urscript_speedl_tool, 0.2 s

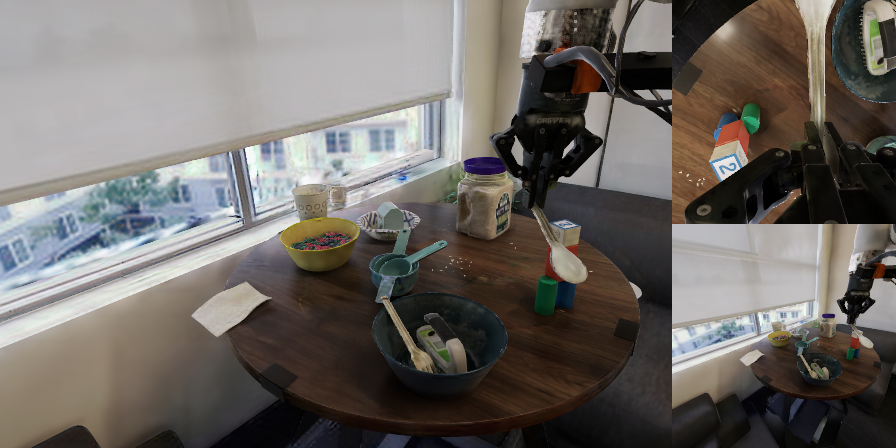R 245 198 507, -7 100 1, -100 -7 4, 9. Camera 423, -3 39 92, 100 9 0

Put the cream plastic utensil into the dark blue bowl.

speedl(in_tool([-0.014, 0.091, 0.053, 0.05, -0.11, -0.24]), a=5)
rq_move(255)
